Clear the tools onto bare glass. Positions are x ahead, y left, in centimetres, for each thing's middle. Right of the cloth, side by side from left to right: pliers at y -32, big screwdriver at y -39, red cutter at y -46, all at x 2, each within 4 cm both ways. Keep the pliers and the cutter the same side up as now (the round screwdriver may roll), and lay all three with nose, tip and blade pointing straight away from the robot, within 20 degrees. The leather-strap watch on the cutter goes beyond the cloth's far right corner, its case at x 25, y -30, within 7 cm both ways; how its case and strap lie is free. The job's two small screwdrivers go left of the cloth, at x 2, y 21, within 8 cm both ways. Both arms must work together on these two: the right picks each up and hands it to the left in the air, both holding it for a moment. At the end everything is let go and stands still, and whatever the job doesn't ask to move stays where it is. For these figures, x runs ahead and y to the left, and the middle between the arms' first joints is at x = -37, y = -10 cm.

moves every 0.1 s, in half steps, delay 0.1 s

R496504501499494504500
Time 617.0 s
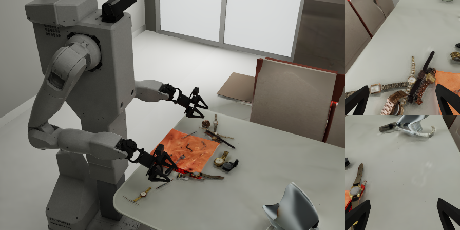C534 R495798571588538470468500405090e347785628 L539798688588537471468501405089e387786734

R495504503498490509500
R487514505497476521488
R480522504495466530488
R475524499492458537483
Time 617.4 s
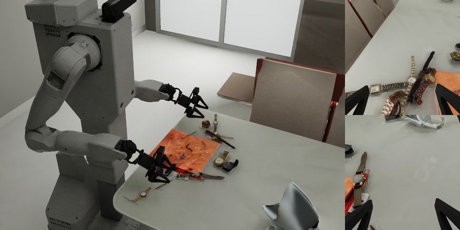C534 R493802573585548479478497402080e345785621 L539798688588537471468501405089e387786734

R475522498490456539490e479478337
R474524504491452543484e490466320
R470530503490446547490e499454299
R464536506489440552484e513438280
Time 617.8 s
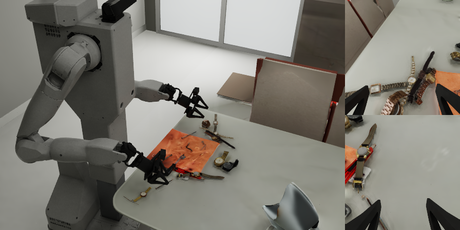C534 R489807573577564495501491400058e342782599 L539798688588537471468501405089e387786734

R460540503489436558490e530422261
R455546500486432563484e549402245
R448550497485428569490e571378225
R447548494485428569488e590348209
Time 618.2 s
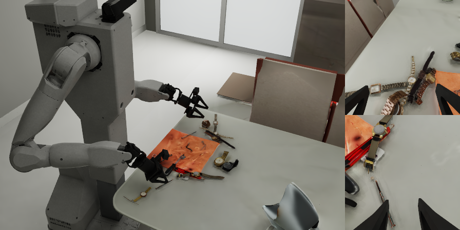C534 R487810576565576509524491403036e344776577 L539798688588537471468501405089e387786734

R444548486483428571493e616310190
R442544478485436567494e620302208
R437540467484442563500e615308240
R438536453482452555500e597326279
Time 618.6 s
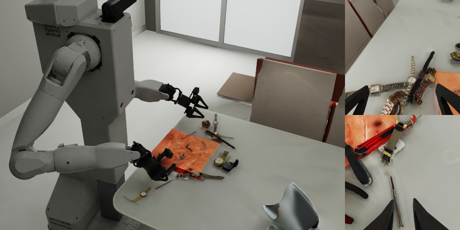C534 R487813582551583520544494410025e351768557 L539798688588537471468501405089e387786734

R440530442482464549500e580346320
R445522439484474538500e560368357
R454514441486482530500e543394394
R468506448488488521500e529424428
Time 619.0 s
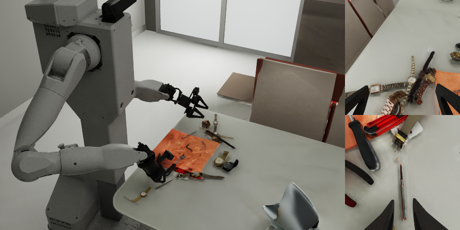C534 R482817581535591523557499418025e359756539 L539798688588537471468501405089e387786734

R483498463492494512500e515454460
R500492484
R503496505
R498500511
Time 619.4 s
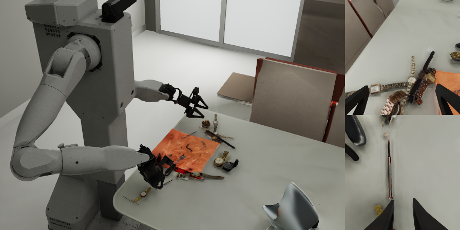C534 R480817573527594518560498420025e363747531 L539798688588537471468501405089e387786734

R498500511
R499500506
hold
hold
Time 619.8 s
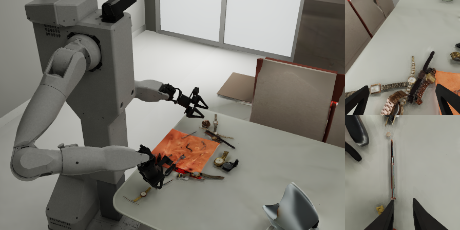C534 R479818574527594519560499420025e363747531 L539798688588537471468501405089e387786734

hold
R502502508
R503502512
R502500510
R509496502
R509498502497498497500
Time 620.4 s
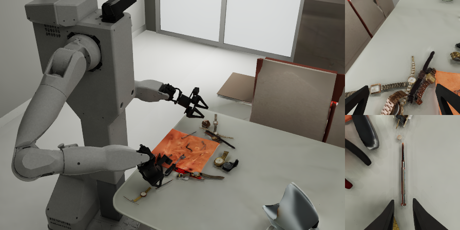C534 R479819577526594521560501420025e364747531 L539798688588537471468501405089e387786734

R506500507
R506500509
R504504509
R506504509e515496493
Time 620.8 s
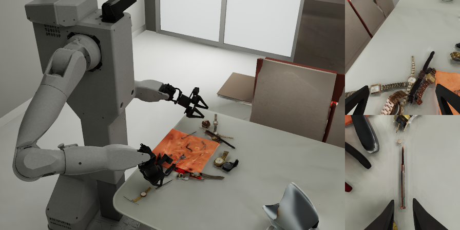C534 R479820579527594521561500420025e365747530 L539798688588537471468501405089e387786734

R504508507e514494491
R506506501
R510504490
R505506493
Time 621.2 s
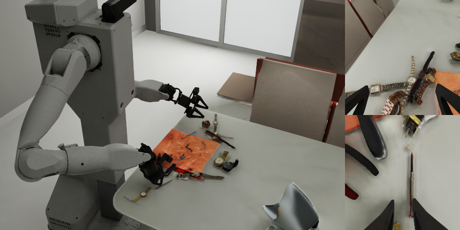C534 R479821582527594522561501421025e367747530 L539798688588537471468501405089e387786734

R503510493
R503512495e512488489
R502512498e514488489
R505506493
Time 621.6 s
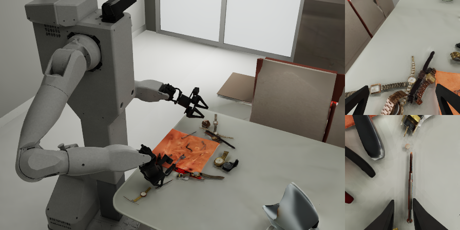C534 R480823582527594521561500421025e368747529 L539798688588537471468501405089e387786734

R504508489
R501512494
R500500500
R500500500
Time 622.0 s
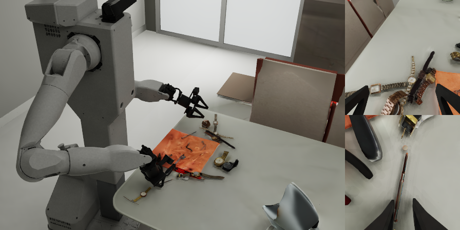C534 R481823582527594521561500421025e369746528 L539798688588537471468501405089e387786734

hold
hold
R500502498500500500476
R500502500500500500476
R503502495500500498490
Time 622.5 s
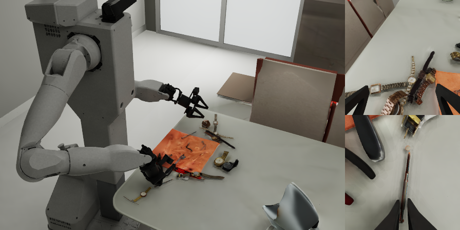C534 R480823582527594522561500421008e369746529 L539798688588537471468501405089e387786734

hold
hold
hold
hold
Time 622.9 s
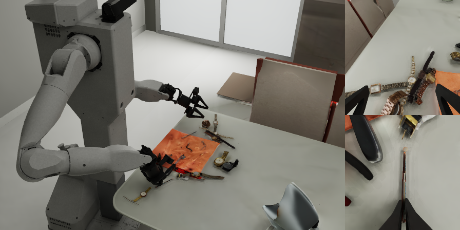C534 R481823582528594521561500421005e369746528 L539798688588537471468501405089e387786734

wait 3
R498484500 L495498495496502501500
R498470500 L491496488494506501500
R504438509510502498496 L479494472487514505492
R513410522519502494496 L468492460481520506492
R522420542533504490496e498472484 L458488452475524508487
R526442560544506488496e498488492 L454488449474526510492e491490533
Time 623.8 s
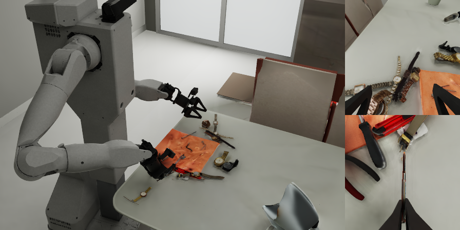C534 R483811584531590529559506420005e368743527 L535797681583536458459489410079e386785735

R534462566548508487496 L453486447472528511488e493490532
R542470566546510485496 L453486445473528508492
R540476577550508486496 L453486447473526508487
R536478584552508486496 L452488443472528511492
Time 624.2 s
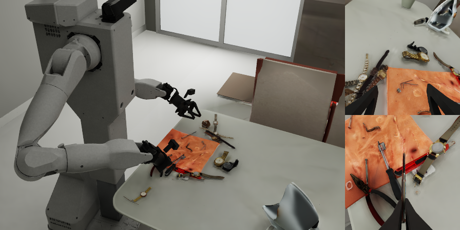C534 R491803595542573553556525421005e368745528 L526793670570531436444468423063e385783740

R539476579550508486496 L454488443472528511487
R540474577550508486496e507564550 L457488444473528508492
R542470577550508485496 L458490440474528510488
R544470574550510485496 L463490439472528511492
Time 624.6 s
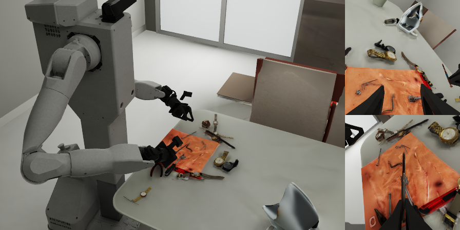C534 R499798610552547572555546430005e369758537 L516790658554519418433450445047e385783741

R542472577550510486496 L478486437473526508488
R542470577552508486496 L486490440475524508493
R536470568544506488496 L499494449479520507492
R532476558539506489496 L507496457482516504500
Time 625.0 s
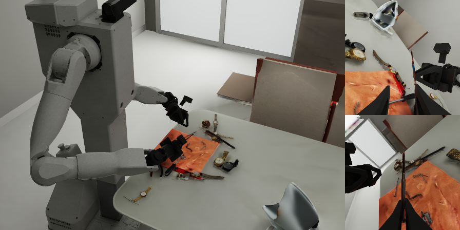C534 R508794623560516579557561445005e371771550 L510788646537505407429437468032e390786740

R521480540527504492496e507542558 L510498473490510502500
R514486526517504494496e503528542 L508498482494506501500
R505492513508502498496 L504500491
R499492506 L501498496
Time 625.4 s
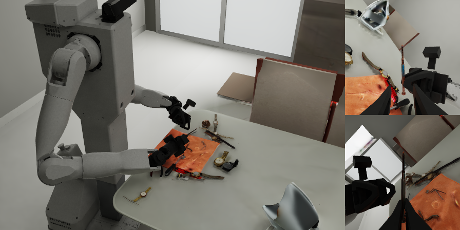C534 R511791631562500578558567454005e373778560 L512787641532500405429434476029e396788737

R500492500
R500494498
R500494500
R500492500
R500494500
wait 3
L503500493
L505498487
L514496472
L524494460
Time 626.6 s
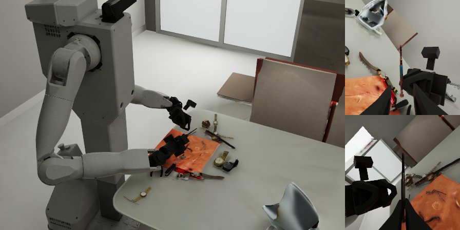C534 R512791631562500578558567454005e373778561 L512787639530499405429434478029e397789736

L524492453
L521492456
L514496470
L508500482
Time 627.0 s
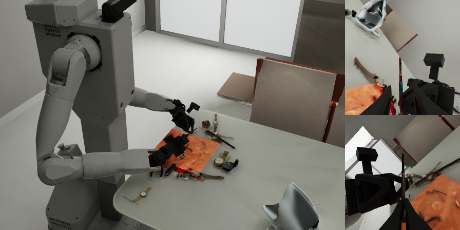C534 R512791631562500578558567454005e373778561 L516786631530499405428434478029e402791731

L504502491500500500471
L501502496500500500471
L502502498500498500485
L502500498500498500495
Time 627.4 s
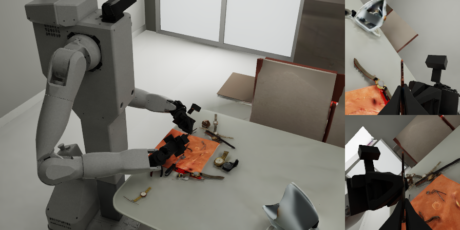C534 R512791631562500578558567454005e373778561 L517786629530499405429434478005e403792729

L500500498500500500495
L500500498500500500495
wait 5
R500500500500500500520
R500500500500500500520
R500500500500500500516
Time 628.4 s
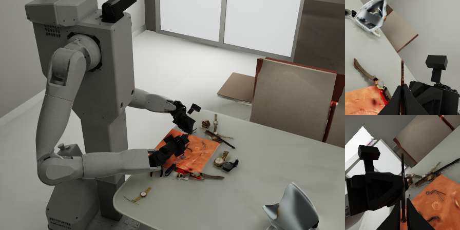C534 R512791630563500578558567454015e373778560 L517786629530499405429434478005e403792729

hold
hold
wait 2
R491500490 L504504518
R485502481 L506506534
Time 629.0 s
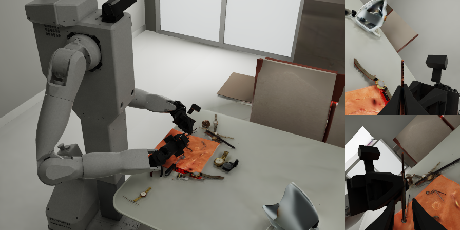C534 R512791630562500578558567454024e373778560 L517786629530499405428434478005e403792730

R479508464488506509500 L512516571512506497496
R479514452473510516500 L516526599525510492496
R485516450464512523506 L519532609538516487496
R493522452461514525506 L514524599545522483496
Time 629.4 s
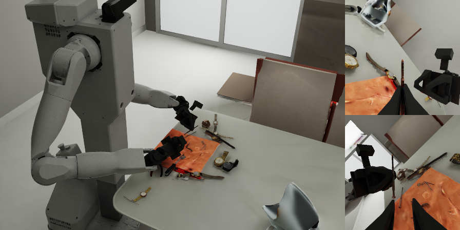C534 R509793623566514574550565443025e369774555 L520790642526507404426437475005e407791740

R505522460463514525509 L509524594549528483496e589462646
R508520465463512525506 L515522603555530479496e601446657
R515520466463514527508 L523524618561532478496e614428669
R523514464462514523506e536512504 L526526632566534477496e625408679
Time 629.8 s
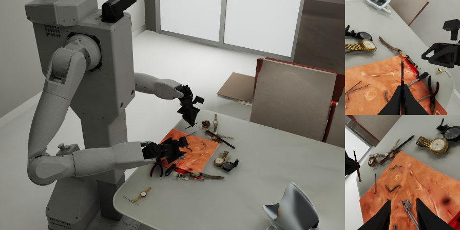C534 R508800614566547558530554422035e369771551 L520794655515528405419449472005e417786760

R525514468462514523508 L526528642572538473496e632386685
R526514471464514523506 L529530655578540472496e642362689
R527512475464514523508e564514504 L532534667586544470496e648340690
R527514475465514524506e572510502 L535534679591546469496e656318688
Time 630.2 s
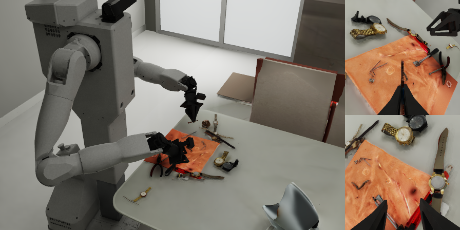C534 R512805606560572534512534407045e377774553 L522797668507547412412462472005e429777777

R527514465463512525508 L535536689597550466496e661296683
R535506457462514521505 L538538701603554464496e665276674
R529508473471510517506e581478469 L540548710607556463496e664266662
R521506477475508516500e571476469 L544556720610556463496e662262646
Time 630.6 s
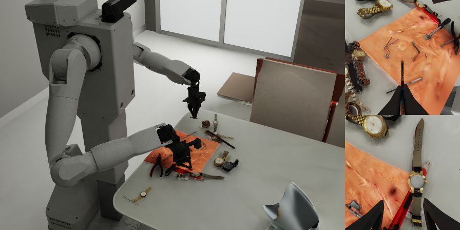C534 R515809601547587510500512401054e390774552 L524801680502566425406476477005e440765791

R523498468479508509500 L545580713603552464496e640290620
R522492472486506503500 L545602707593548468496e618320594
R513490477492504500500e579372386 L541610679578538474496e591364567
R507492478494504501500e571378398 L538612649561530480496e565408543
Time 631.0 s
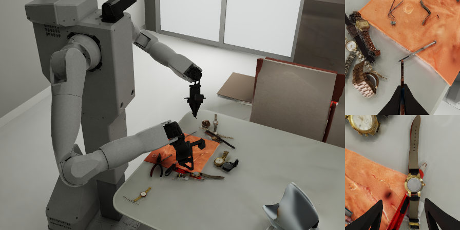C534 R517811600542591501498502400056e401767544 L525809694499584446401491487005e451751801

R510490473494506499500e562390414 L533586609542520486496e542444523
R510488471494506499500e551404429 L523544556519506494496
R510488471496504499500e542418443 L515502505501500496516
R510488473495504497500e533434456 L504500499500500498516
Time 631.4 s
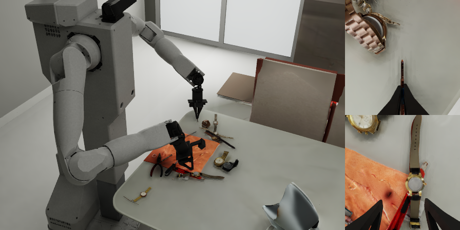C534 R516812600541591500497501400056e408756535 L530823711501594467400500497006e458741805

R511486475e520456473 L500502498500500500513
R512486483
R508490492
hold
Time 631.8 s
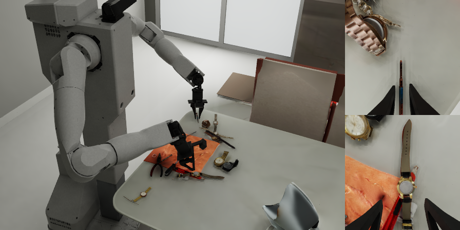C534 R518809597542591497496499400056e412749530 L530824711501594467400500497019e458742805

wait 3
R505506497 L500488500
R511512495 L500480500
R521528491500496500500 L500458500
R527540492e526488498 L501442504
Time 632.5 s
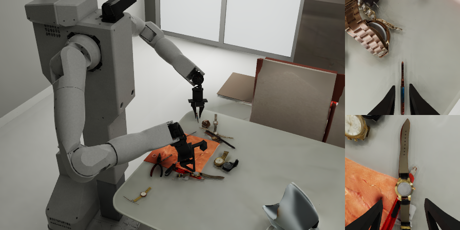C534 R519812596542591498496499400056e412749530 L531821710502594466400501496019e459741805

R520546496e529488500 L497442507
R522532497500498498500 L495452505
R522514497 L491472504
R511512502 L493482504
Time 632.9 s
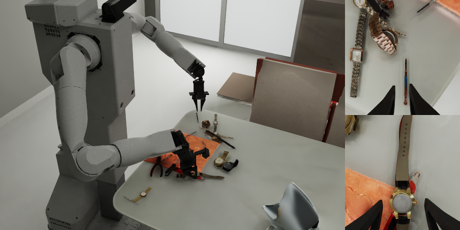C534 R521821595541591499498500400056e415748530 L532810710503594466400502496019e460735808

R503508503500500500460 L493494504
R501502504500500500460 L495498503
R502500502500500500460 L495500503
R502500502500500500466 L497500503
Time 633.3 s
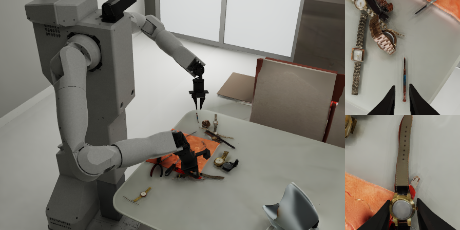C534 R522822595542591499498500400035e416749531 L531808710503594466400502497019e461733809

R502498502500500500466 L497500503
R500500502500500500466
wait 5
R500484500
R500468500
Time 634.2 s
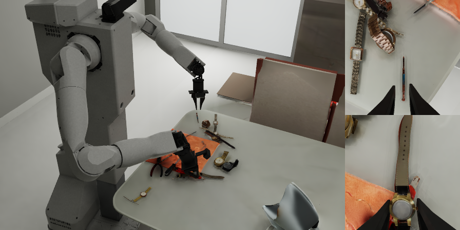C534 R522822595542591499498500400035e416748531 L531808711502594467400501497019e461733809

R500430498
R505394497
R517374476499496496490e512432460
R522376460499494496490e511418457
